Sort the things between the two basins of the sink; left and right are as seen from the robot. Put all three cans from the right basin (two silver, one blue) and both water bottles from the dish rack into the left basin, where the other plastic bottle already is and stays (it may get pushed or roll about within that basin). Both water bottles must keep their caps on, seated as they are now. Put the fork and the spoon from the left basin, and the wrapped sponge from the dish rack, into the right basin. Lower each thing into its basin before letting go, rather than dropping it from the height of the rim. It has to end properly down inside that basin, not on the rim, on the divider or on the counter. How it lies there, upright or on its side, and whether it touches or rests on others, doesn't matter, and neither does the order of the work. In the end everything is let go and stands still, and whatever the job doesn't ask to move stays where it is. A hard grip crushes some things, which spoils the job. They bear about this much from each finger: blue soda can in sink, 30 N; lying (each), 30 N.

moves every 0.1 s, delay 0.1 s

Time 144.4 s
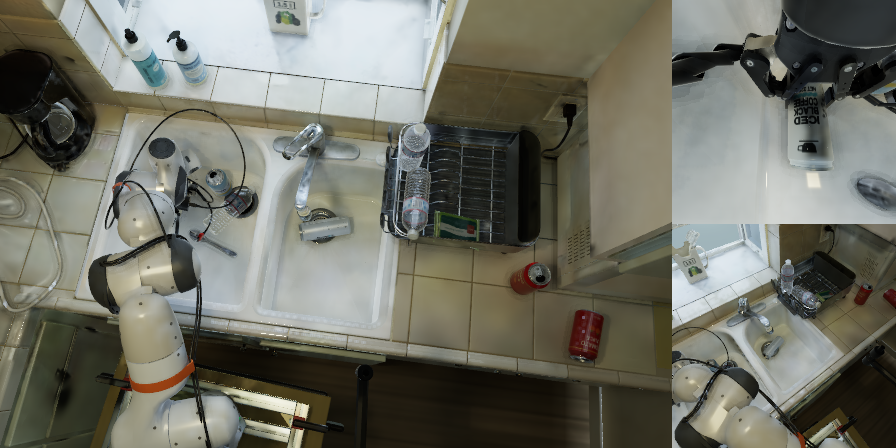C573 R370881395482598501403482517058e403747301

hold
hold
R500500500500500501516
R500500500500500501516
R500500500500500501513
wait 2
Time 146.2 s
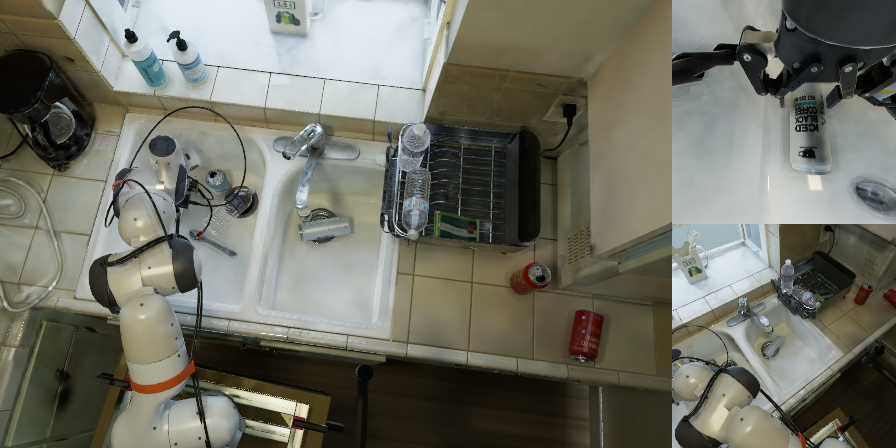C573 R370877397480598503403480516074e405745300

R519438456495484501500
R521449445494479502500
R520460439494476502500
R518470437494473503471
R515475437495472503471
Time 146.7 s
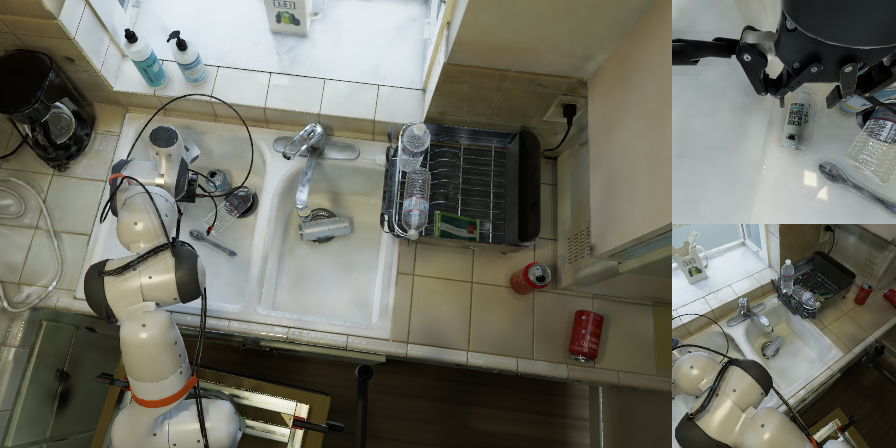C573 R375858387476597496403476493070e411730293

R513479439496472504474
R511481442497472505484
R510484444498472505494
R509486445498472506500
R508488446499472507500
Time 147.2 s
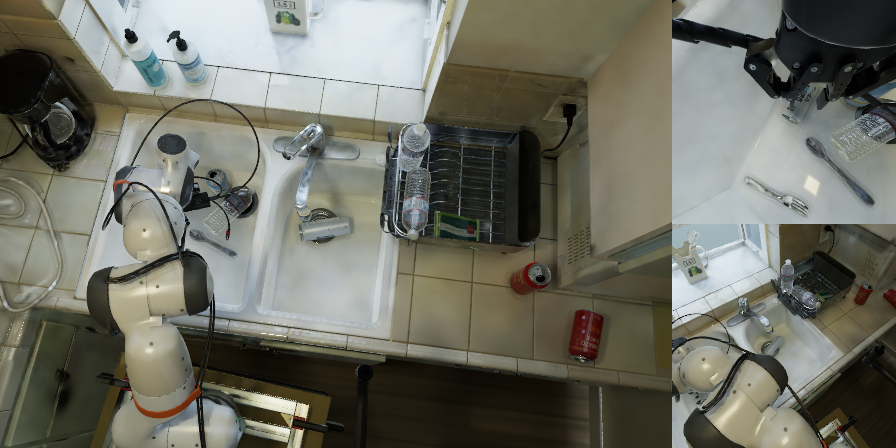C573 R378855372473595487413470462044e417722287

R507490447500472508500
R507492448501473509500
R507494449501473509500
R506496450502474509500
R506497452503474509500
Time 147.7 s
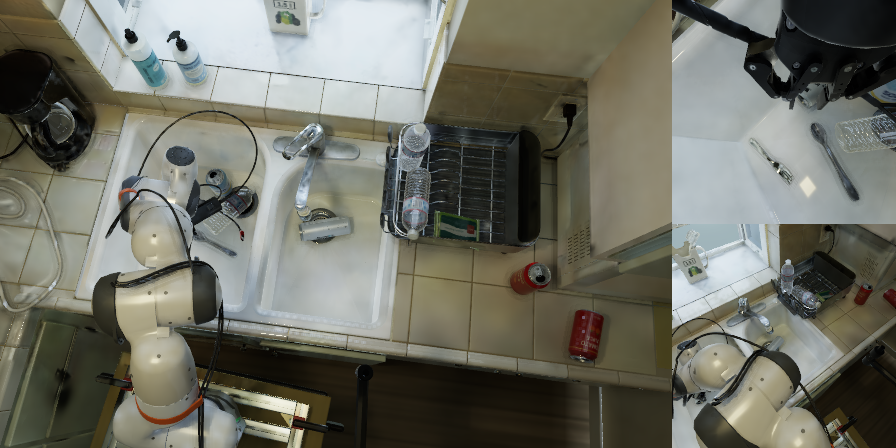C573 R379855361469593481432464436044e422718284

R504499453504475510500
R504500455505475510500
R504503457507475510500
R504506458508476509500
R503508459509476509500
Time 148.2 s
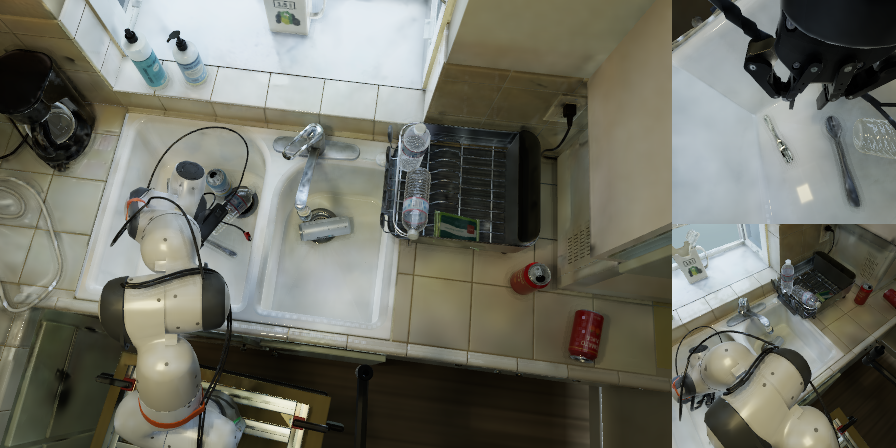C573 R380858348465590475461461416044e426716281

R503510459510476509500
R503512460511476509500
R503514461511477508500
R501516463511479507500
R499518467510482506500
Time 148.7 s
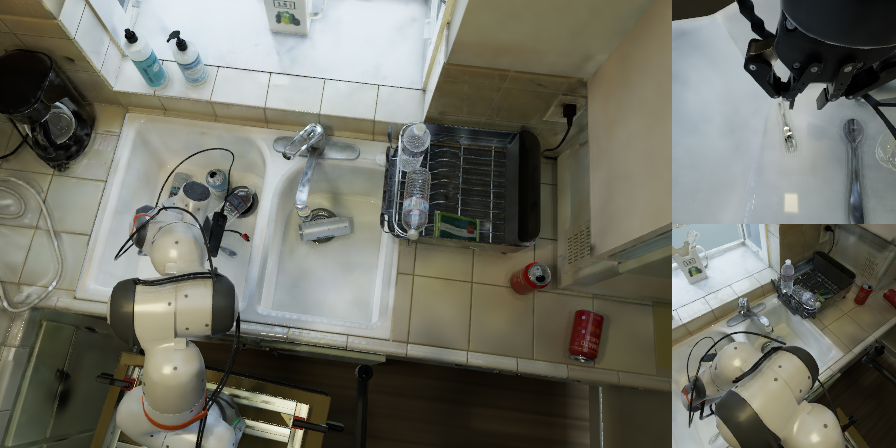C573 R380863337462589475493470405044e430716280

R498517471508485505500
R498514477506489504500
R498513482504493503500
R499512486502495502500
R499511487501497501500
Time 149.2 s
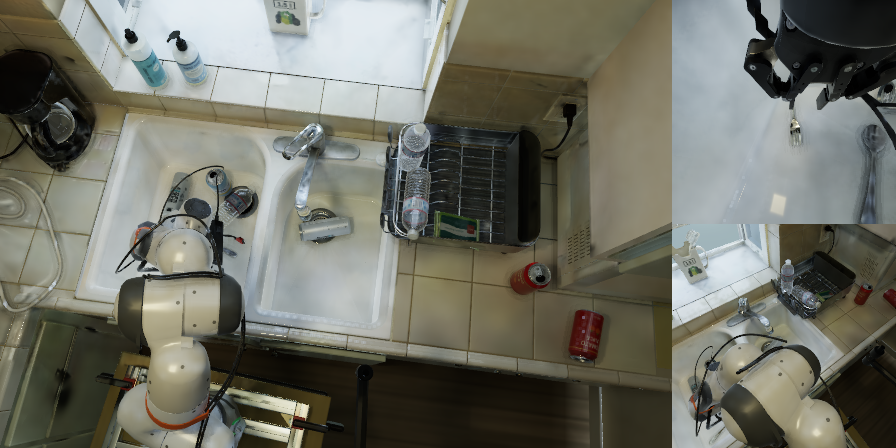C573 R379869330461589476509478403044e433717281

R499510488501497501500
R499510488501497501500
R499510488501497501500
R499511488501497500500
R500508489
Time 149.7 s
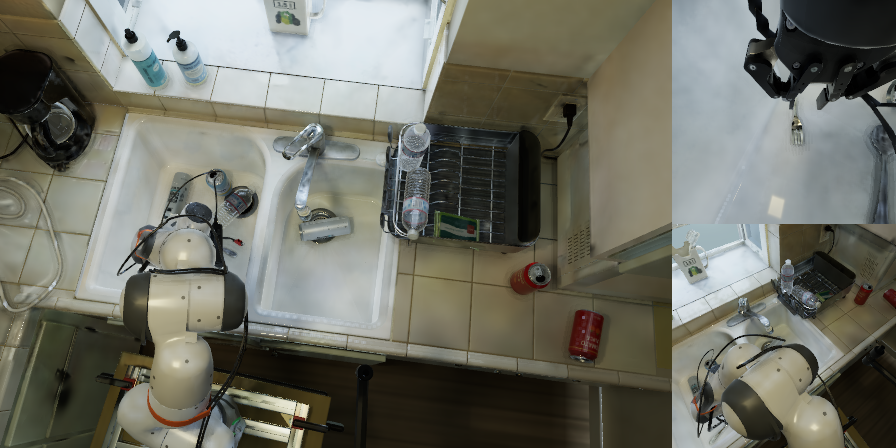C573 R377872329460588477512480403044e434720283

R501506490
R501503491
R502502492
R502502492
R502502492
R502502492
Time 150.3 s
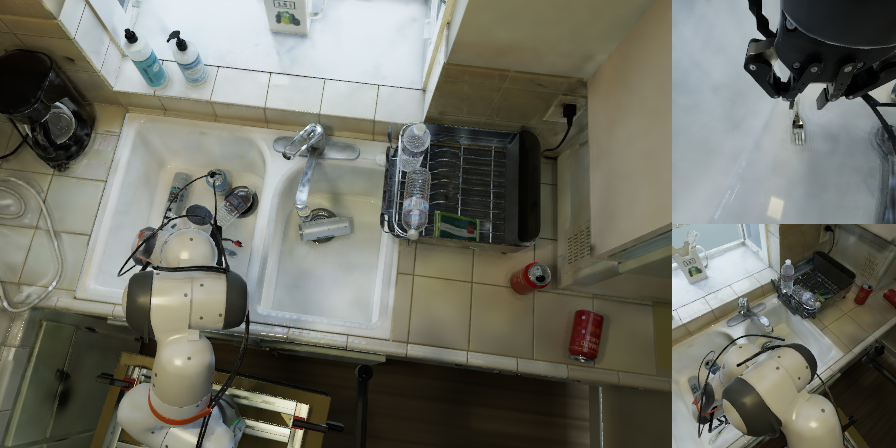C573 R377873328459588477513480403044e434720283

R502501494
R503500497
R503499499
R503498500
R504498500
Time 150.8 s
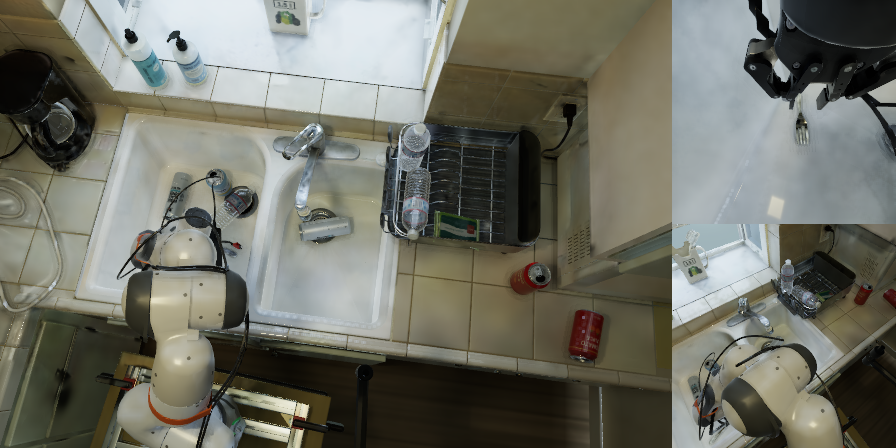C573 R377874326460588476514480403044e434720283

R503498500
R503498500
R502499499
hold
hold
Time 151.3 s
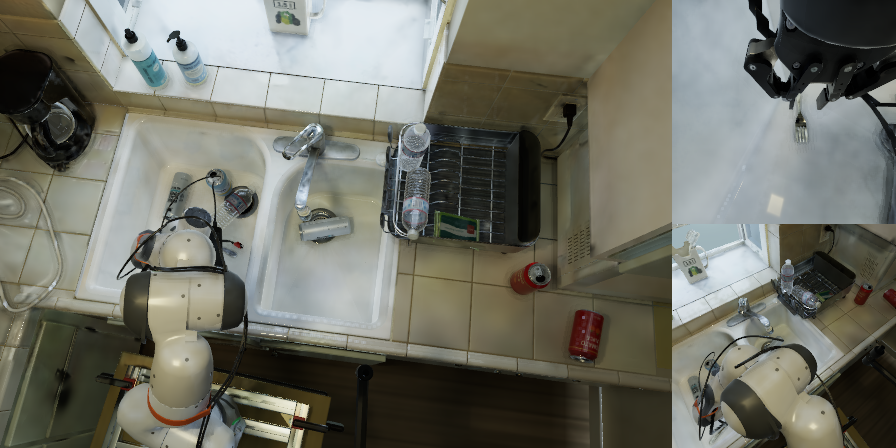C573 R378874326461589477514481403044e433720283

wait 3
R498502499500501501500
R497505499
R495508498500503501500
R494510498500503501500
R493512499500504501500
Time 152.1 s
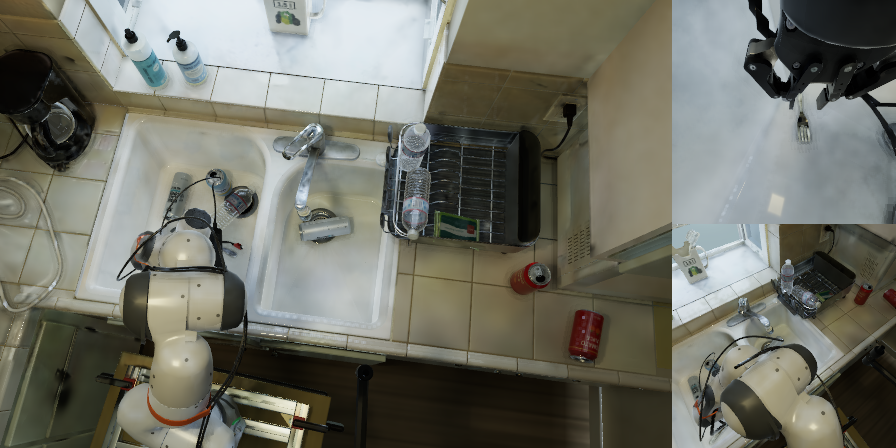C573 R378874325461589476514480403044e433720283

R491513499500505501500
R490515500500506501500
R490514500500506501500
R490514501500505501500
R490514501499505501500
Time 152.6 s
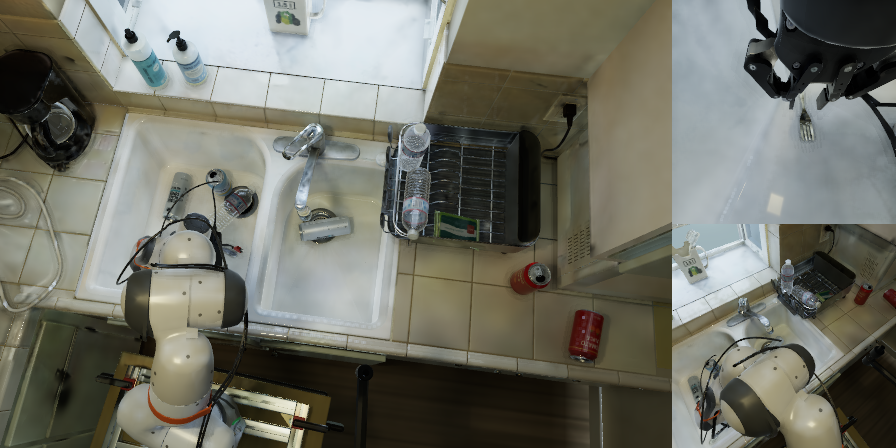C573 R377877324461589478513481403044e433721284

R490514501499505502500
R489515501499505502500
R489515502499505502500
R489515502499505501500
R489514503499505501500
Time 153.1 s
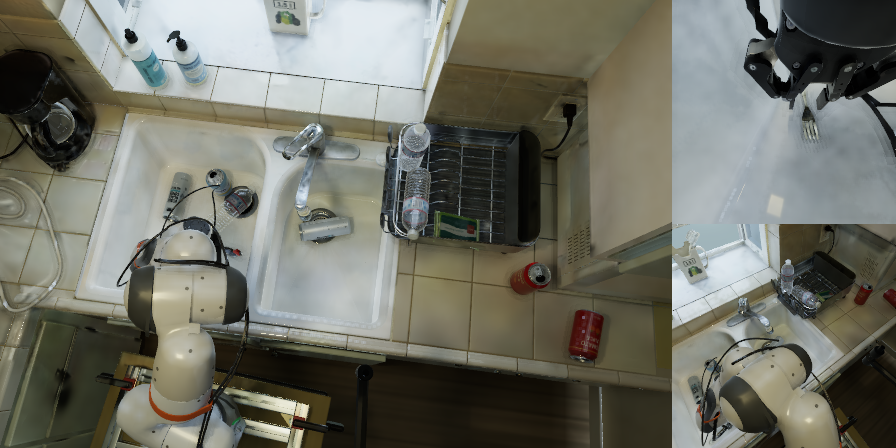C573 R376880322461589478512481403044e433723286

R490513504499504501500
R490512505500504501500
R490511505500504502500
R490512506500504502500
R491512505499504502500
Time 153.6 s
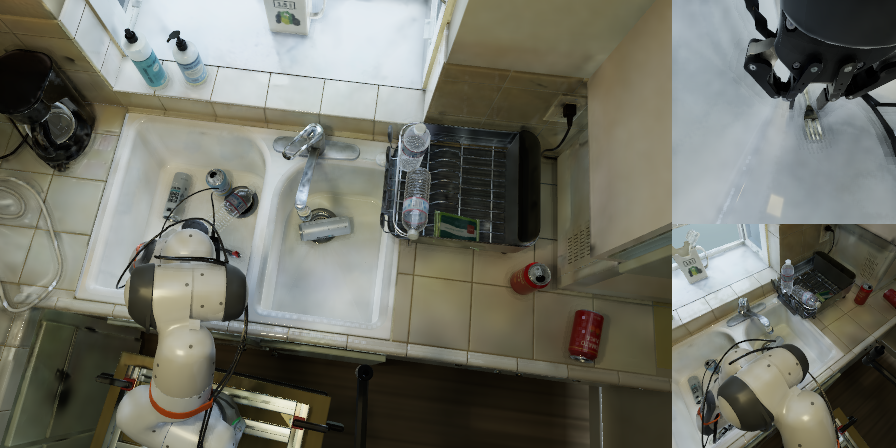C573 R375882322461589478512481402044e433725288

R490512505499504502500
R490512506499504502500
R500500500500500500500
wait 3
R499501500
R499503499
R499503499500500500460
R499503499500500500460
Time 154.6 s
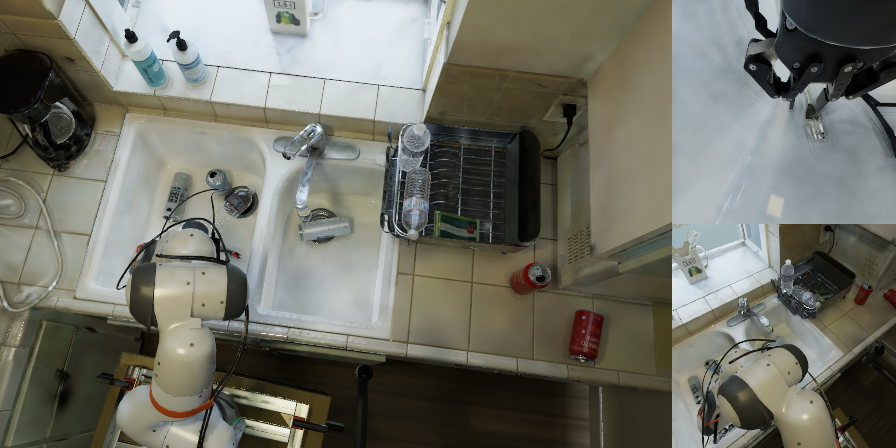C573 R374883321461589478512481403042e433726288

R499503499500500500460
R499503499500500500470
R499503499500501500480
R498502500500501500489
R498502500500501500489
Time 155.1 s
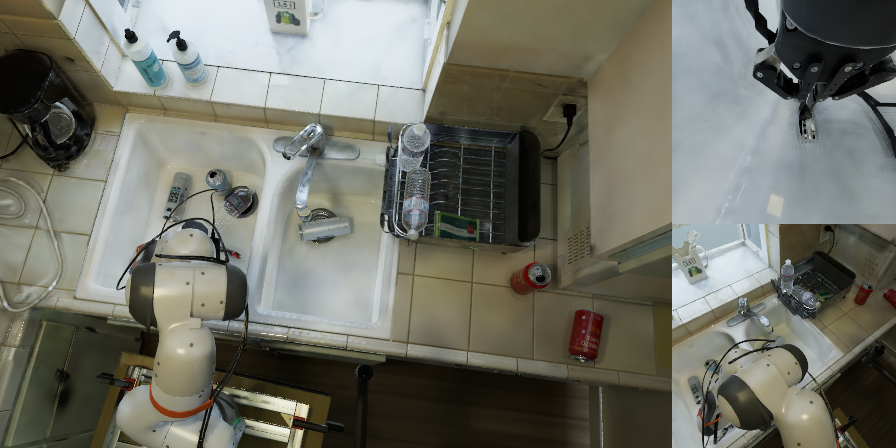C573 R374883321461589478512481403011e433724287

R498502500500501500489
R498502500
R498502500
R498502500
R498502500
R501493501
R503484502
R510468504499503499490
R516452506498506498490
R519445505497508498490
R521444502496509497490
R516457498496507498490
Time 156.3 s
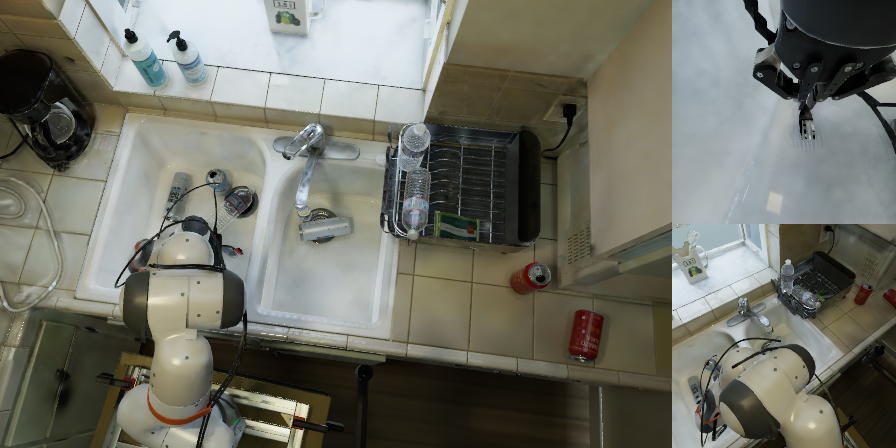C573 R379873325462591481507482402011e432719282

R509471494496504499490
R502482493497503500490
R498488493497502501490
R497490495497502502490
R498490496497502502490
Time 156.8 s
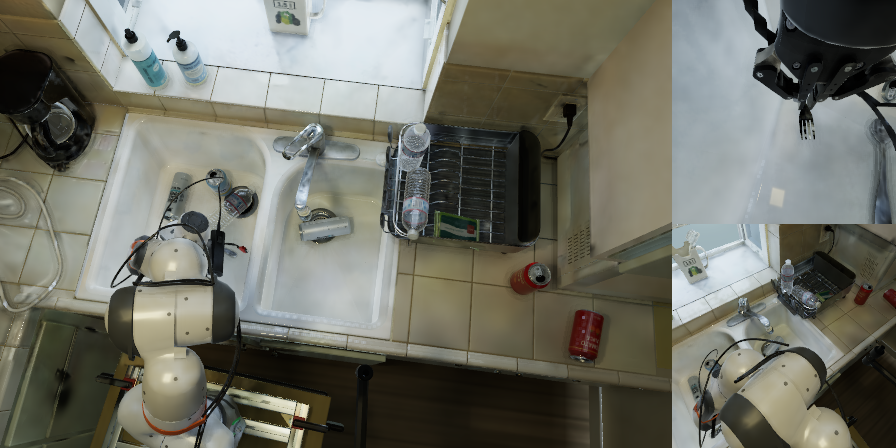C573 R381868324464591480504481402011e431713276

R499491498498502501490
R500493499
R500495500
R500498499
hold
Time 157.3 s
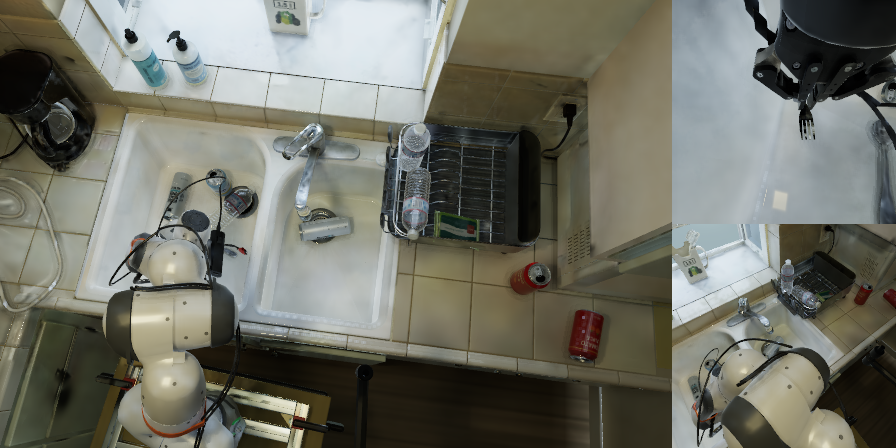C573 R381865324463590479503479402011e431712274

hold
R506492502499503499490
R512482504499506498490
R524465507498512495490
R534451509498517493490
